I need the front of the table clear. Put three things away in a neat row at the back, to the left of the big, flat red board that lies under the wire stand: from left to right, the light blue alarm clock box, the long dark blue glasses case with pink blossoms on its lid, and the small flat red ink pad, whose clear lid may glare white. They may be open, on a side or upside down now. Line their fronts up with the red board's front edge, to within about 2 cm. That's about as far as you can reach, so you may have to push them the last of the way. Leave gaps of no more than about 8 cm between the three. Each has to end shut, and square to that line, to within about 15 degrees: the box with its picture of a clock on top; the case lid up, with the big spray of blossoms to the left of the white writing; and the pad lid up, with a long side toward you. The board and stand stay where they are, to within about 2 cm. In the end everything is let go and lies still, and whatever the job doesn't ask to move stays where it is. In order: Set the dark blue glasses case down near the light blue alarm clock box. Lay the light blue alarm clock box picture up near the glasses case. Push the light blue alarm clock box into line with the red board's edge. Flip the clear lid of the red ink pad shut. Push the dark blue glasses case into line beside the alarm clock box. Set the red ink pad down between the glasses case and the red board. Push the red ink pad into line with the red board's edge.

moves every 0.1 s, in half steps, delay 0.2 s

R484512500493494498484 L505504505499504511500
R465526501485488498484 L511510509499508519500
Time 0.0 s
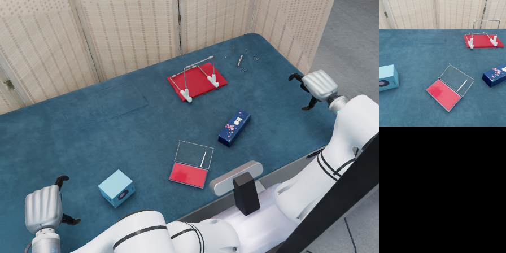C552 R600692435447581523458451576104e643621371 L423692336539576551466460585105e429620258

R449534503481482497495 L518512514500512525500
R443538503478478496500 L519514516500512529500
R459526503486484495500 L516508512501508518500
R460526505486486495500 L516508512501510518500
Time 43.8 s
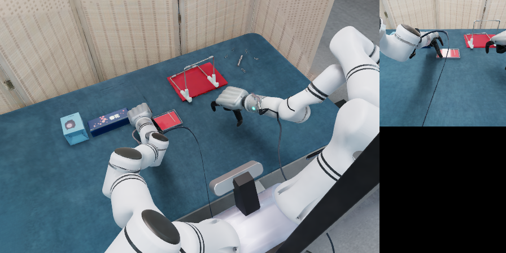C552 R535713424487597481423502564099e602616398 L472723428558577528456500590098e465641332

R436516472506496492500 L481476460501502502500e449466489
R433518473508496490500 L481474445e439462481
R434516472506496492500 L476476449499504504500
R436518470506496492500 L473480447501506502500
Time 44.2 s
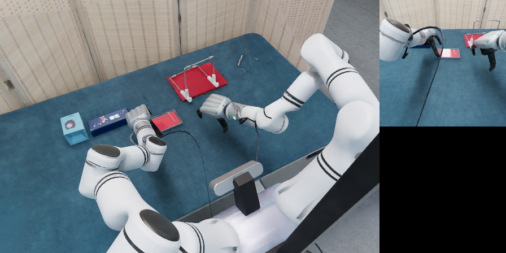C552 R522716419495599486422505562099e586622398 L471718420559576527458500591098e454636329

R434520470508496490500 L475484436501508502500
R436518470506496490500 L473488439499508502500
R441518474506496492500 L474488441501508502500
R445522480506498492500 L473486437501510502500
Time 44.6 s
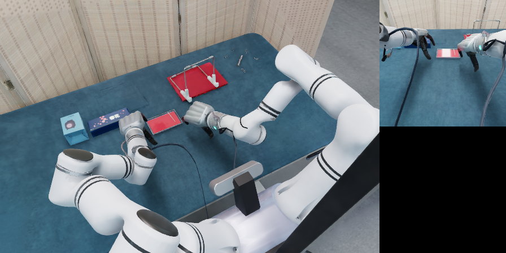C552 R510720414503600491421508561099e571627394 L468714408560577524463500593099e443631322

R451522480504498493500 L475490438499510502500
R461524488 L476488440501510502500
R470528496 L478490433501510502500
R479526499 L476492440499508502500
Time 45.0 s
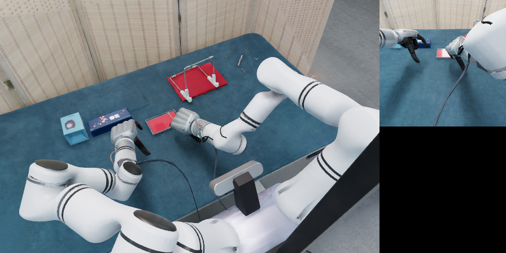C552 R500724412507600494421509560099e561631389 L464711396562576520470499595099e435626313

R479522508 L480492448498508501500
R479520520 L481490445499508502500
R476512535 L486498462
R474506540 L491502488
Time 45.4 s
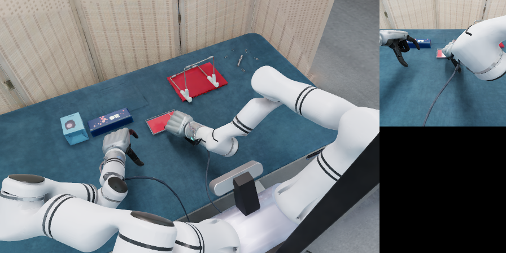C552 R496728415507600495421509560099e558634386 L461709384562577516476499597099e429623304

R483500528
R485500523
R483502523 L496500499
R484500525 L496500499
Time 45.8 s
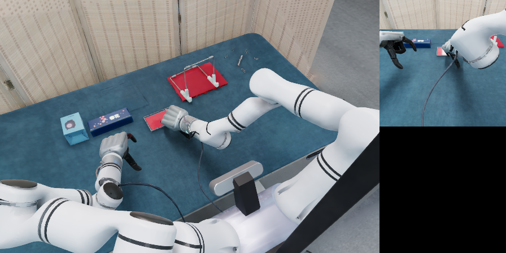C552 R492729421508600494420509560099e557635385 L460709382562577515477500597099e428622302

R486502518
R488502516
R491502511
R492502508
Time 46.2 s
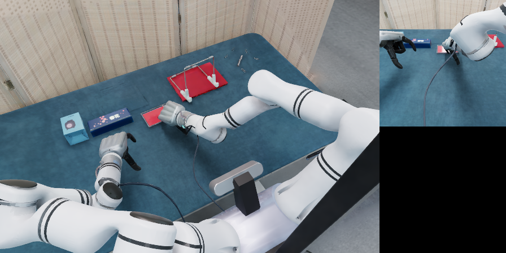C552 R490729427507600495421509560099e556635384 L460709382562577515477500597099e428621302

R492502508
R492502508
R492502508
R495502503
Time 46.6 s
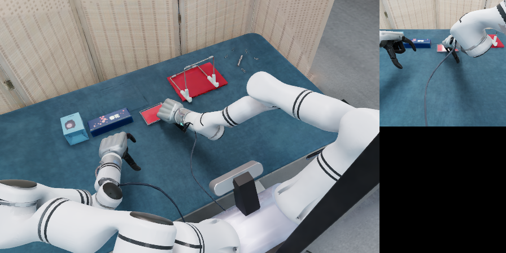C552 R488729429507600495421509560099e555636383 L460709382562577515477500597099e428621302

R497502497
R499502496
hold
hold
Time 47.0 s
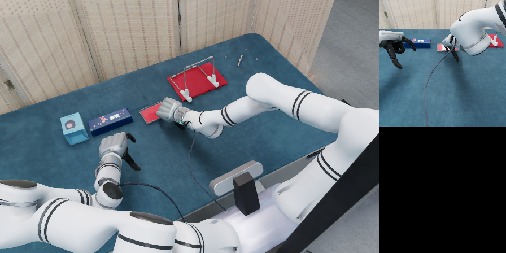C552 R488729430507600494421509560099e554636382 L460709382562577515477500597099e428621302

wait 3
R492500500
R484500502
R481500513
R483500521
R485500523
R488500518
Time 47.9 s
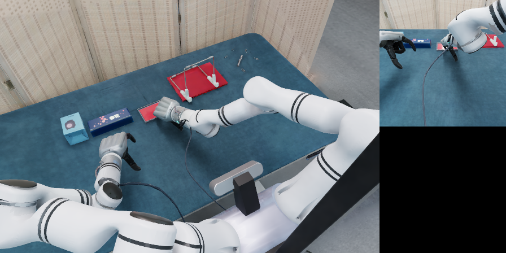C552 R485729432508600494420510560099e553638380 L460709382562577515477500597099e428621302

R491500513
R493500512
R493500512
R493500512
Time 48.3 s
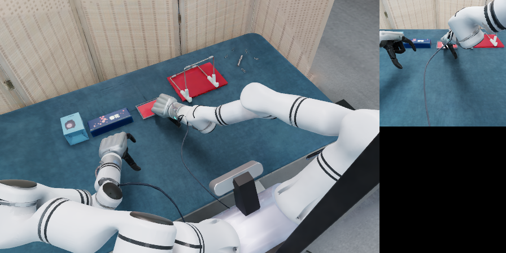C552 R483729436508600494420510560099e551640377 L460709382562577515477500597099e428621302

R491500513
R493500506
hold
hold
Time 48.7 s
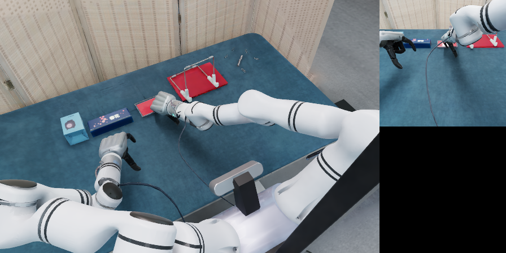C552 R482729438508600494420509560099e550641375 L460709382562577515477500597099e428621302

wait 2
R514488484
R527476468
R549462481504500501500
R559456488503504505500
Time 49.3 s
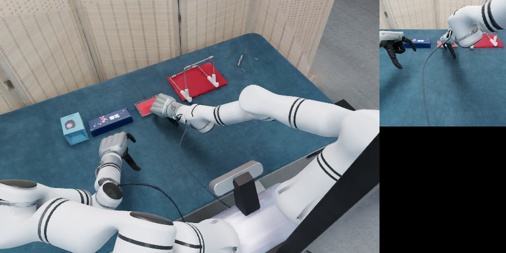C552 R483728432507599493420510559099e552637380 L460709382562577515477500597099e428621302

R558464491
R559466494502504506500
R565466495500506508500
R574468497500506508500
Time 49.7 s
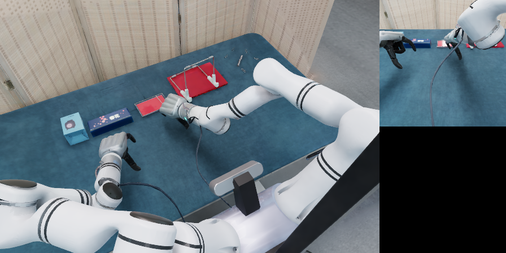C552 R493721428502600493421506560099e561628390 L460709382562577515477500597099e428621302

R546480502502504506500
R556470499498504507500
R577452487495504512500
R584448498495506512500
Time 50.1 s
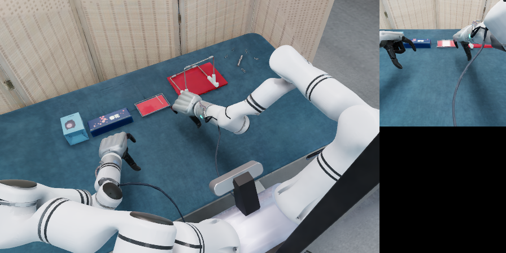C552 R504715425496600491422503562099e573623396 L460709382562577515477500597099e428621302

R571452503492504510500
R539470506495502505500
R517488508
hold
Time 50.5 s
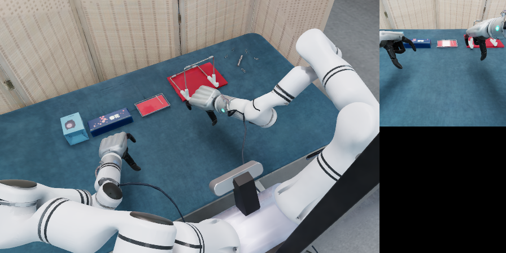C552 R517707424489598487423500564099e585617399 L460709382562577515477500597099e428621302

hold
hold
hold
hold
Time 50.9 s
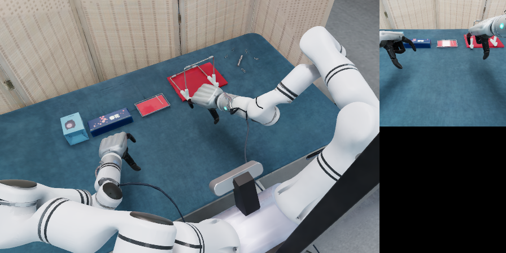C552 R517706424489598486423500564099e587616399 L460709382562577515477500597099e428621302

hold
hold
hold
hold
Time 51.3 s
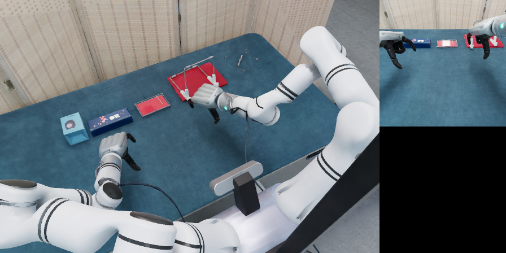C552 R517706424489598486423500564099e587616399 L460709382562577515477500597099e428621302

hold
hold
hold
hold
